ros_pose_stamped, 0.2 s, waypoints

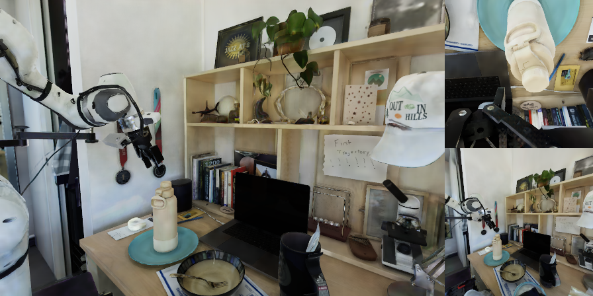R 412 204 319, 38 3 -92, -6 100 1, 88. Camera 73 -536 498, 67 74 -12, 74 -67 1
pose: {position: {x: 0.4119, y: 0.2044, z: 0.3188}, orientation: {x: -0.027, y: 0.980, z: 0.012, w: 0.196}}
gripper: {position: 0.0881}

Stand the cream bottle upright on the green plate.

pose: {position: {x: 0.4044, y: 0.2028, z: 0.3211}, orientation: {x: -0.033, y: 0.981, z: 0.013, w: 0.189}}
gripper: {position: 0.0882}
